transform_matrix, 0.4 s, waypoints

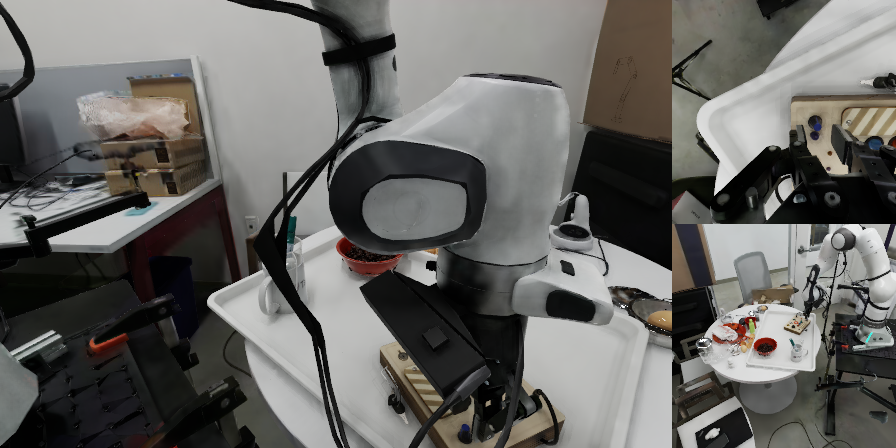R 406 -266 70, 0 -1 -100, 38 93 -1, 28. Camera 136 -378 417, 59 71 -39, 75 -66 -6
matrix: -0.927 0.376 0.003 0.406 0.376 0.927 -0.011 -0.266 -0.007 -0.009 -1.000 0.070; gripper: 0.028

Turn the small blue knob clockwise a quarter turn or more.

matrix: -0.936 0.351 0.001 0.403 0.351 0.936 0.000 -0.263 -0.001 0.001 -1.000 0.058
